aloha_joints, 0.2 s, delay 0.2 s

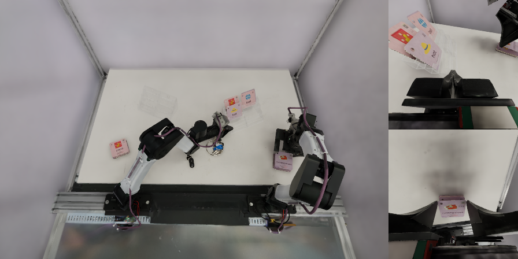R joints -22 78 45 -39 -4 -11, 229 -393 39, 30 -5 -95, -19 -98 0, 78. L joints -48 134 64 70 16 1, 354 -153 41, 42 -90 -7, -91 -42 -2, 0. Camera -179 11 941, 50 2 -87, 2 -100 -1
[-0.833, 2.342, 1.109, 1.224, 0.285, 0.012, 0.00, -0.380, 1.358, 0.777, -0.681, -0.063, -0.187, 0.86]

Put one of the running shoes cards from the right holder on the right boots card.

[-0.831, 2.350, 1.106, 1.176, 0.288, 0.008, 0.00, -0.380, 1.358, 0.777, -0.684, -0.063, -0.187, 1.00]
